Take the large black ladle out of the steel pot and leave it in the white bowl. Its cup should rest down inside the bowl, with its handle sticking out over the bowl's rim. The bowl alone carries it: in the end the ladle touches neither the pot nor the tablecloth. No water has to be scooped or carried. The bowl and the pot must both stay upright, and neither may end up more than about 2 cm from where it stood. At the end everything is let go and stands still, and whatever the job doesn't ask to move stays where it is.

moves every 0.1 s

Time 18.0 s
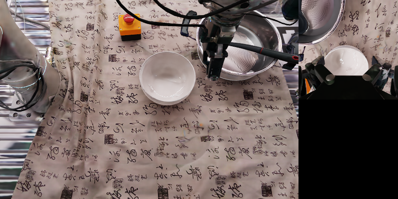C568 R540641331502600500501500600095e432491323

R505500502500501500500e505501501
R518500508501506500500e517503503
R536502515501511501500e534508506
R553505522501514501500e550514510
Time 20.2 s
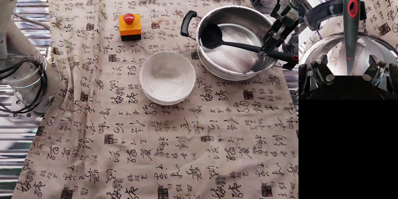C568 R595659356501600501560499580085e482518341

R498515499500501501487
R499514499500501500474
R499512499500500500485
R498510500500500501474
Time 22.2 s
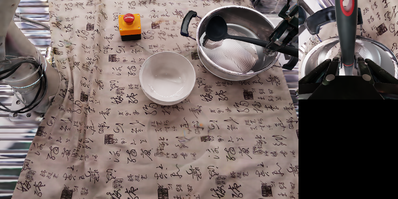C568 R596656354495600503561500579023e484521339

R502485501503500502490
R504484500503500502490
R505484499502500502490
R505485500502500502490
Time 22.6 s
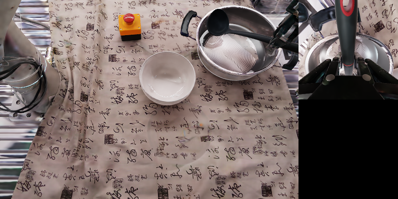C568 R595651354491599506561501580023e485521337

R504485501503500502490
R504485500503501501490
R504485499502501501490
R502485500502500502490
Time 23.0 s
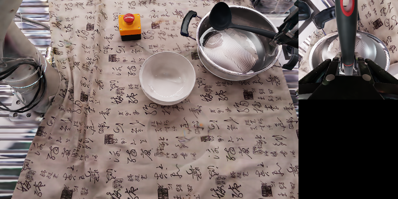C568 R595645354488599509561501579023e486522336

R503485501503500502490
R504491500
R504496499
hold
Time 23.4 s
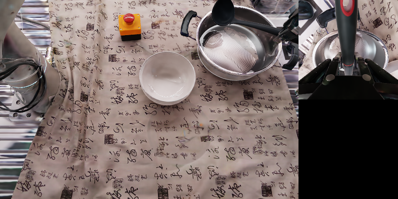C568 R596642354487599511561500579023e487523335

hold
hold
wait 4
R498500496e498497499
R490499485e491490494
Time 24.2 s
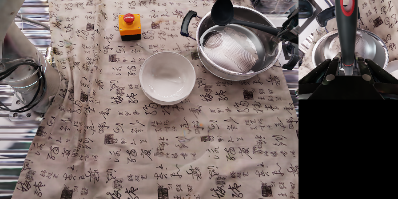C568 R596642354487598511561499580023e487523334

R479497470e481479488
R465496455e471470482
R453496445e461464479
R440498441e454462478
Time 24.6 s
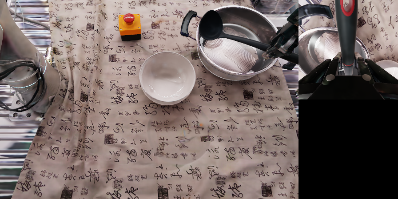C568 R583642338487599511560499580023e475512328

R431500441e448462479
R426502444e446465481
R426504450e447470485
R431505459e452476489
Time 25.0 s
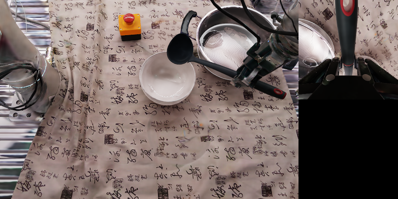C568 R558643318487599511560499580023e458501321

R443505470e460482492
R462503482e474489496
R482501492e487495499
R495500498
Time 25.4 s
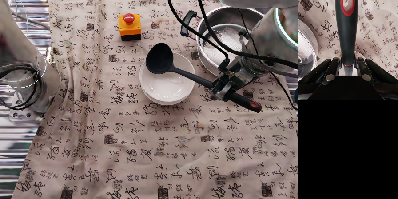C568 R545645312486598511561499579023e449496320

hold
hold
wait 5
R500505501498500497490
R499510502496500495490
